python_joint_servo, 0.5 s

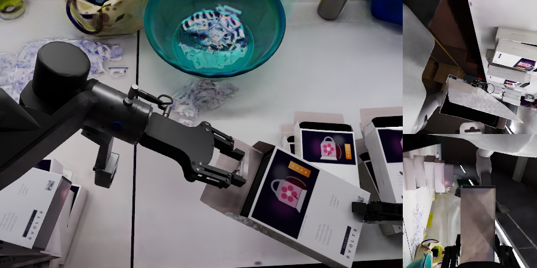R joints -54 69 17 -115 -76 -48 -63, 216 -144 256, 13 97 20, -9 -19 98, 48. L joints -96 64 98 -111 99 -26 61, 272 36 325, -32 -87 -37, 92 -19 -33, 39. Camera 124 95 803, 38 -3 -92, -5 -100 1
right.servo_j([-0.935, 1.207, 0.291, -2.011, -1.330, -0.840, -1.092])
right.gripper.move(0.048)
left.servo_j([-1.676, 1.124, 1.708, -1.934, 1.723, -0.447, 1.072])
left.gripper.move(0.039)

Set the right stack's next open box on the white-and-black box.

right.servo_j([-0.916, 1.224, 0.275, -2.005, -1.336, -0.841, -1.106])
right.gripper.move(0.006)
left.servo_j([-1.618, 1.124, 1.709, -1.916, 1.782, -0.242, 1.131])
left.gripper.move(0.032)
